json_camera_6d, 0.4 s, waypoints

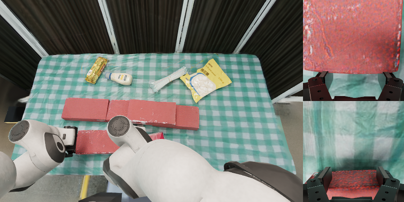R -117 201 823, -5 38 92, 3 92 -38, 59. L -368 207 819, 11 36 93, 6 93 -37, 59. Camera 881, -2 -38 -92
{"right": {"position": [-0.117, 0.201, 0.823], "rotation": [0.998, -0.013, 0.058, 0.034, 0.925, -0.380], "gripper": 0.059}, "left": {"position": [-0.368, 0.207, 0.819], "rotation": [0.993, -0.091, -0.081, 0.055, 0.929, -0.366], "gripper": 0.059}}

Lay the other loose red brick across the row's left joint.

{"right": {"position": [-0.136, 0.182, 0.778], "rotation": [0.997, -0.016, 0.072, 0.041, 0.926, -0.376], "gripper": 0.059}, "left": {"position": [-0.356, 0.192, 0.776], "rotation": [0.993, -0.080, -0.087, 0.041, 0.925, -0.379], "gripper": 0.059}}
